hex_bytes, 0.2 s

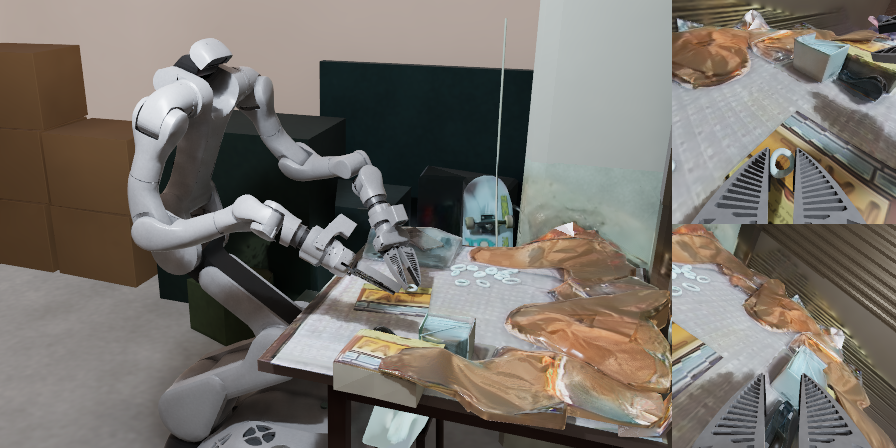R 136 721 1530, 87 45 -17, 10 -52 -85, 45. L 205 808 1745, 34 67 -66, -89 0 -46, 31. Camera 851, 0 34 94, 100 0 0

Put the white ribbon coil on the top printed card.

7CF98995A7E2754A23B277A17FF855800800800C90
